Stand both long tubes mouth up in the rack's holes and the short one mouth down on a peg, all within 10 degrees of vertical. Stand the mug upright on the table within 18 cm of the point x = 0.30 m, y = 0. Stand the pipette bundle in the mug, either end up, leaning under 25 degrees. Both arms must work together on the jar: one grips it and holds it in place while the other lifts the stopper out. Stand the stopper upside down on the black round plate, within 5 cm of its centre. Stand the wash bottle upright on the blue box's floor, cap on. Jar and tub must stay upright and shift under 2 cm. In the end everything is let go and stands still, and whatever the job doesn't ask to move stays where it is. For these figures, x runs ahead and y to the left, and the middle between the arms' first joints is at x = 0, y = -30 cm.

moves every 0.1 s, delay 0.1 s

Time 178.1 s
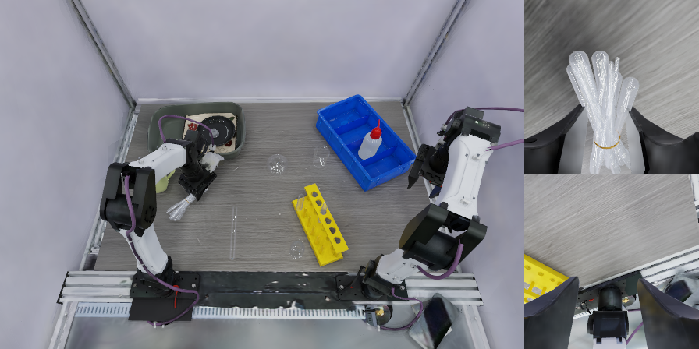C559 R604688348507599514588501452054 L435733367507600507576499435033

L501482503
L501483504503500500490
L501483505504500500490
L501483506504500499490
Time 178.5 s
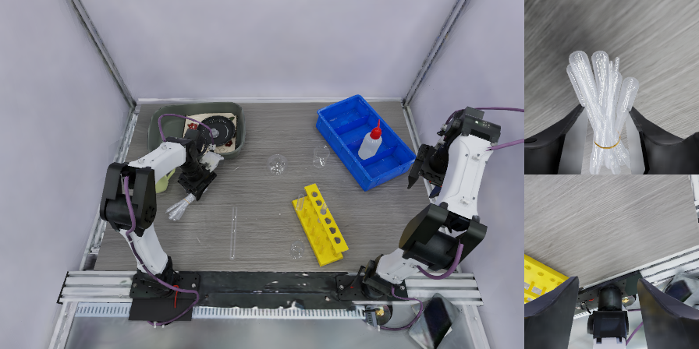C559 R604688348507599514588501452054 L435732367507600505576498435033

L501484506504500499490
L500488504504500500490
L500494502
hold
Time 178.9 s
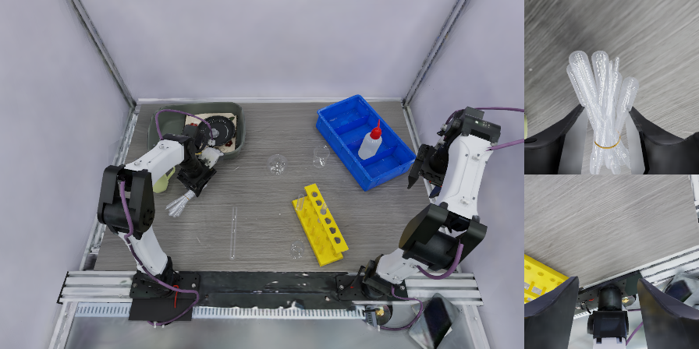C559 R604688348507599514588501452054 L436727368508599509576500435033

L499503499
L499503499
L499503499
L499503499
L499503499
L499503499
L499503499
L499503499
L500503499
L498495503502499498490
L497488506506498497490
L491470513513496495490
L486451520521493492490
L481438523526490490490
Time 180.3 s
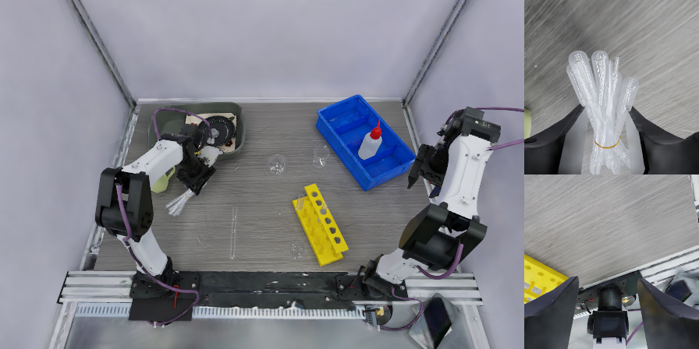C559 R604688348507599514588501452054 L435724369509599514577502436033

L480434524527488489490
L483438521526488488490
L485441521525487487490
L486440522526486486490
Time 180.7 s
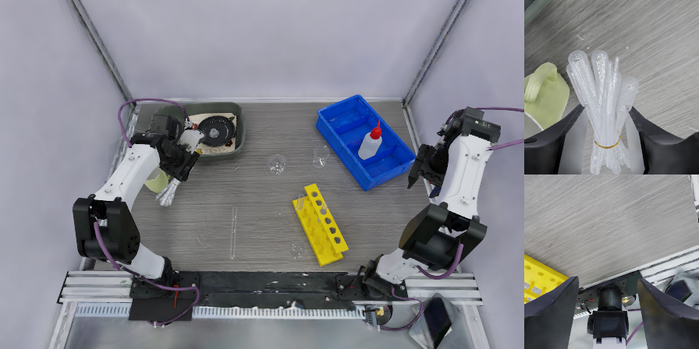C559 R604688348507599514588501452054 L428707374514592538584510446033

L485438522527485486490
L485437522529487486490
L485437521531488486490
L484439521532490487490
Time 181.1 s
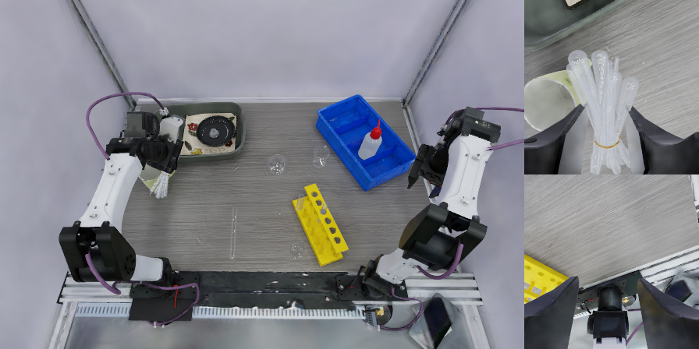C559 R604688348507599514588501452054 L422693377515580558592511461033

L484444519533491488490
L483453517532492490490
L482458516532493491490
L480460518533493492490
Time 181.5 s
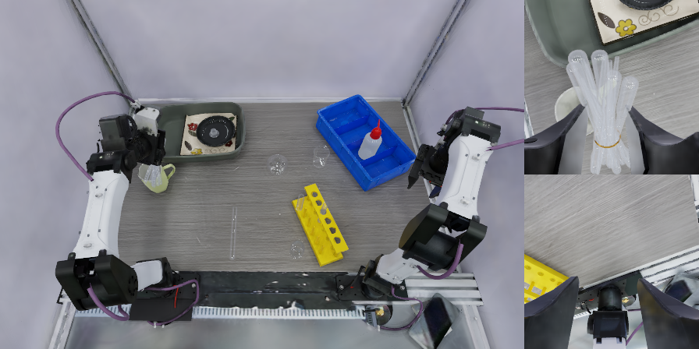C559 R604688348507599514588501452054 L416680379514560579596511474033

L478460519535493493490
L476461519535492492490
L475461518536492492490
L473462516535492491490
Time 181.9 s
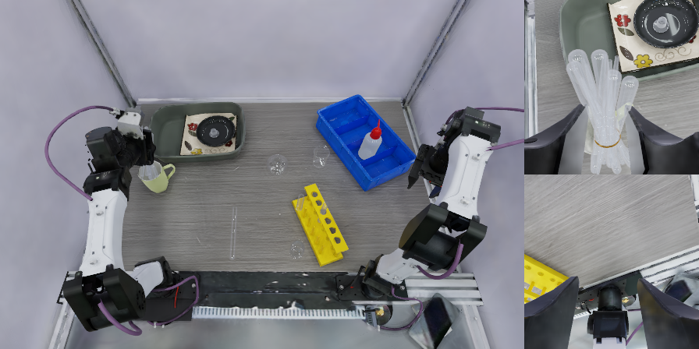C559 R604688348507599514588501452054 L409676382509538592599509487033

L474463513534493491490
L481464511528495494490
L487469507524497496490
L492475505520499498490
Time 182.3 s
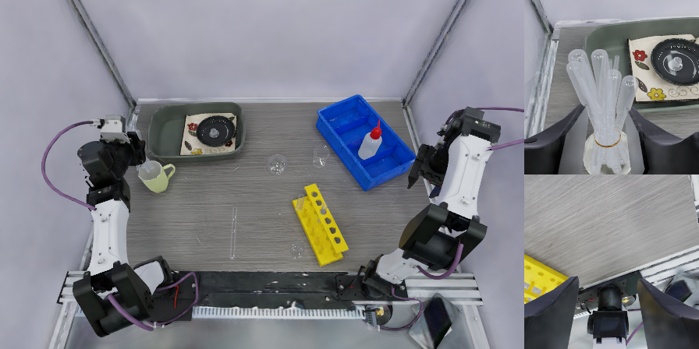C559 R604688348507599514588501452054 L401674384502518598600502498033

L492484502516499498490
L492488501514499499490
L495488501511499500490
L496489501509500500490
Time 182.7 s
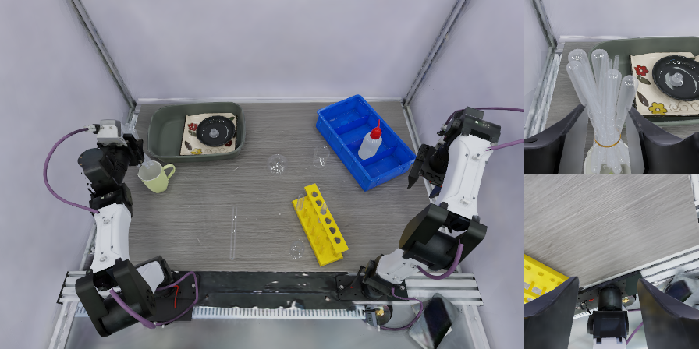C559 R604688348507599514588501452054 L399674385500509600600499500033

L497491501508500500490
L497495500507500500490
L497496500506500500490
L497493501505500500490
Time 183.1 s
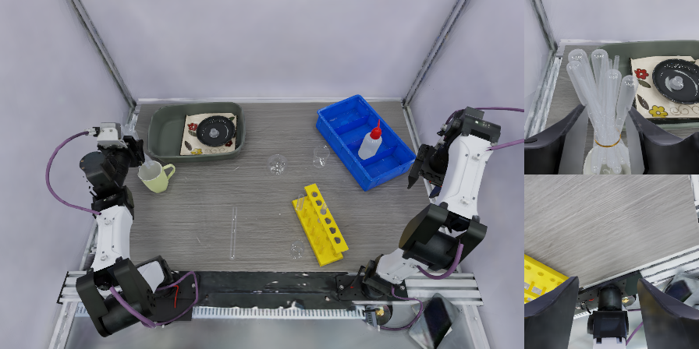C559 R604688348507599514588501452054 L399675385500507600600499500033

L497490501506500500490
L497489501505500501490
L497490501505500501490
L497490501505500500490
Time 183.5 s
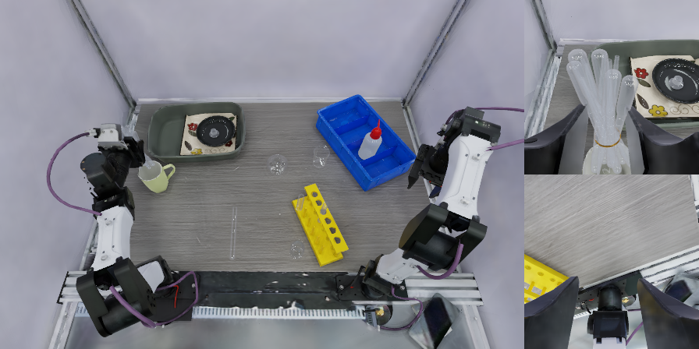C559 R604688348507599514588501452054 L399675385500506600600499500033

L497491501505500500490
L498494501504500500490
L499497501
hold
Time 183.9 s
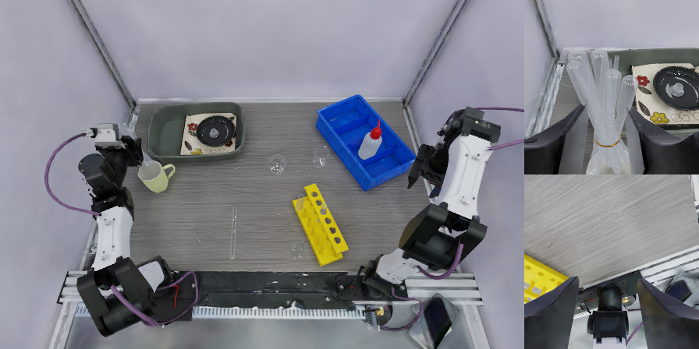C559 R604688348507599514588501452054 L399672385500502600600499500033

hold
L500503500
L500503500
L500502500
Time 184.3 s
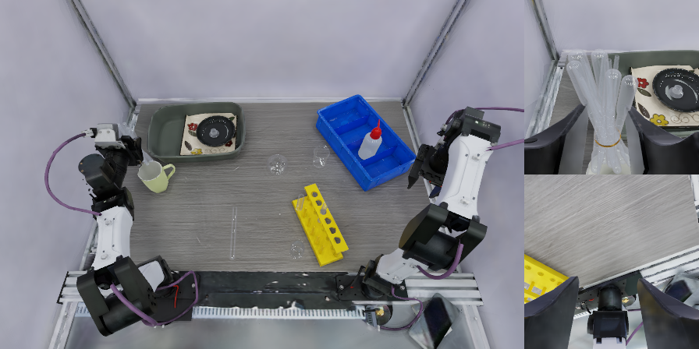C559 R604688348507599514588501452054 L399672385500501600600499500033

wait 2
L500504499
L500506497
L501514495500500501490
L500519494
L500525495503500502490
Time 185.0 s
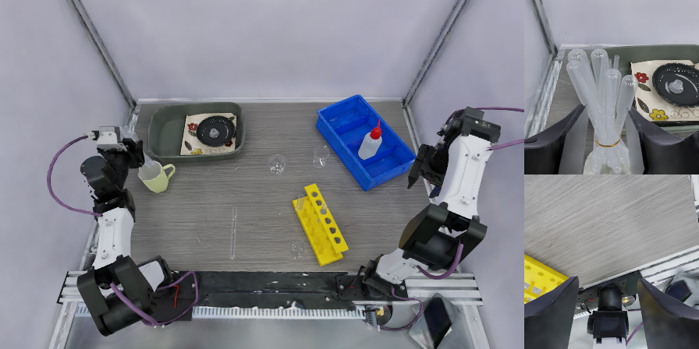C559 R604688348507599514588501452054 L399676384500503600600498500032

L499527497505500503490
L499529500506500503490
L499529502506501504490
L499511502507501504490
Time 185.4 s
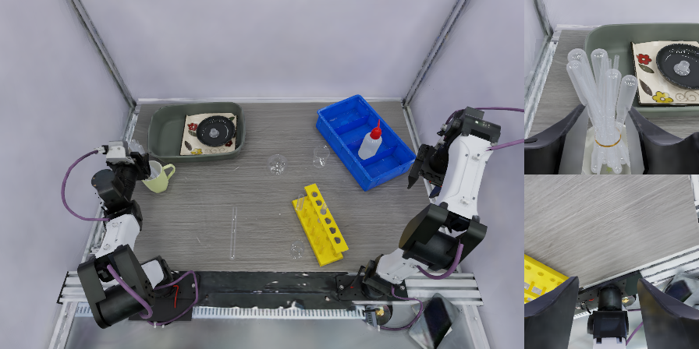C559 R604688348507599514588501452054 L399691382500506600600497501032

L499504502508501504490
L500501502508501504490
L500507502506501504490
L500507501504500503490
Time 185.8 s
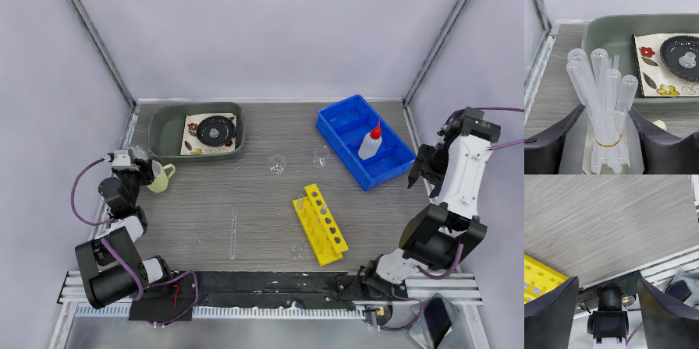C559 R604688348507599514588501452054 L399698383500504600600498500032

L500502501504500503490
L500499501505500503490
L500501501503500502490
L500503501
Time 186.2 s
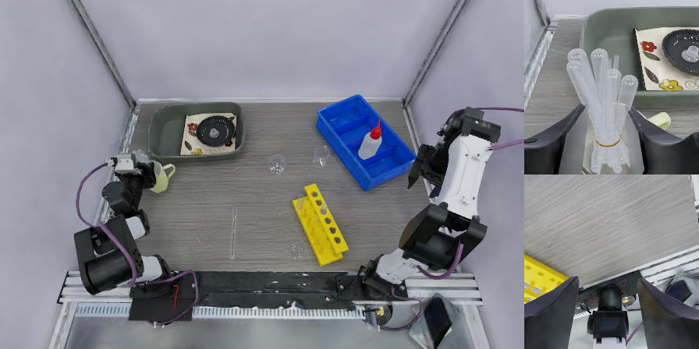C559 R604688348507599514588501452054 L399702382500503600600498500032

L501501501
L501500501502501502490
L501502500
L501503500
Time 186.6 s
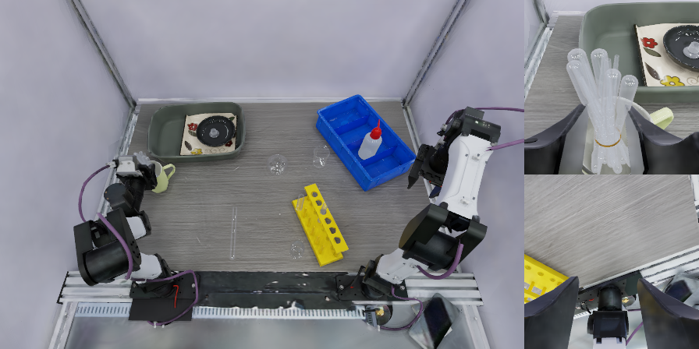C559 R604688348507599514588501452054 L399704383500503600600498500032

hold
hold
L501497500
L501496500
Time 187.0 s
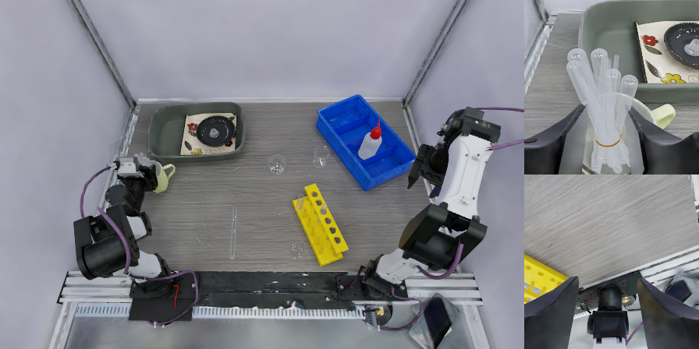C559 R604688348507599514588501452054 L399705382500503600600498500032

L501497501
L500498501
hold
hold
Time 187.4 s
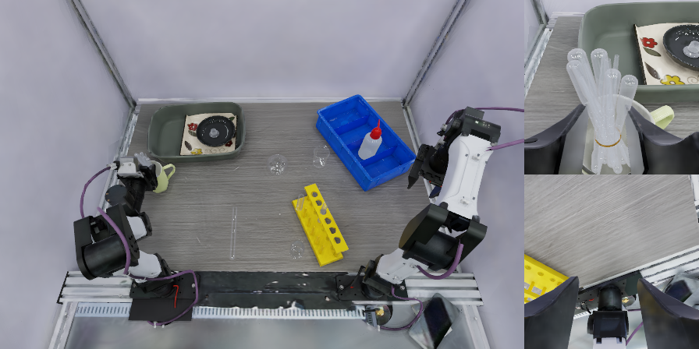C559 R604688348507599514588501452054 L399705382500502600600499500032

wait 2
L499500500499499500522
L499499500499499500522
L499500500499499500521
hold
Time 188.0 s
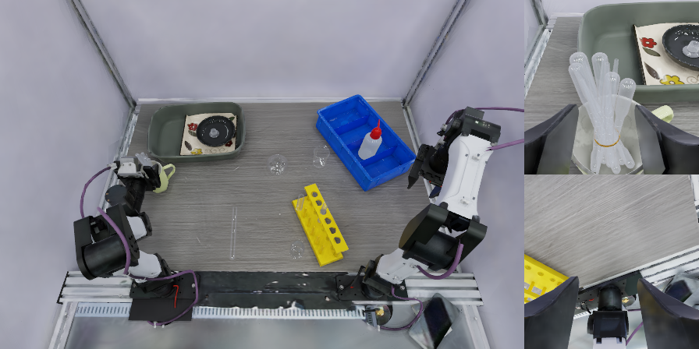C559 R604688348507599514588501452054 L399705382501502600600499499052

hold
hold
L500498501
L500495496501501500500
